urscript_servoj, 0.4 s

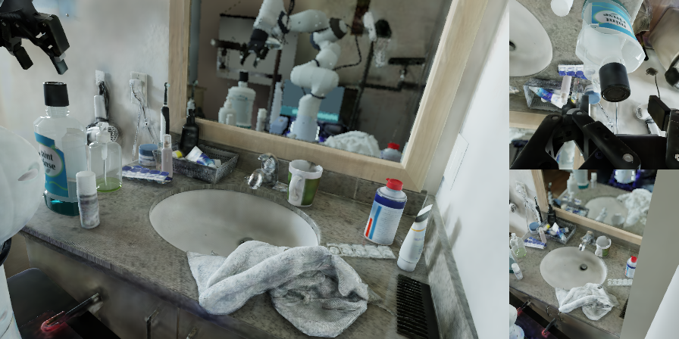R joints 16 -56 33 -154 21 129 10, 276 294 312, 45 16 -88, -36 93 -1, 70. Camera -52 -369 400, 81 45 -37, 52 -85 11
servoj([0.2769, -0.9861, 0.5710, -2.6941, 0.3701, 2.2536, 0.1723])
rq_move(51)

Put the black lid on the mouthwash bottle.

servoj([0.3006, -1.0575, 0.5372, -2.6609, 0.3652, 2.1432, 0.1729])
rq_move(50)
